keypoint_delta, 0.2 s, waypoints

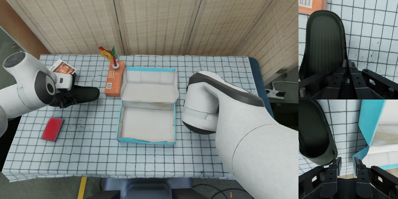R 192 708 276, -16 83 54, -98 -19 0, 26. L -374 726 287, 10 99 -2, 8 -3 -100, 3. Camera 861, -1 93 38, 100 1 0

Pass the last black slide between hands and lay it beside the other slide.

R495494500504504496495503496 L504495498498500505499499496
